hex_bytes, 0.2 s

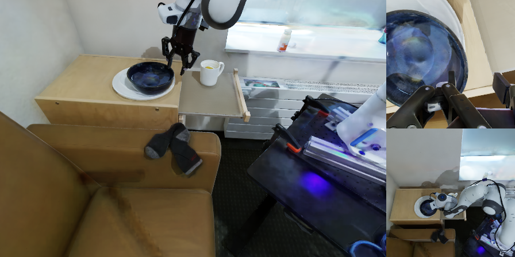R -44 352 647, -20 98 8, 89 22 -40, 48. Camera 468, 4 72 70, 100 -6 0

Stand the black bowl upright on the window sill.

7877E480881A7F9800735
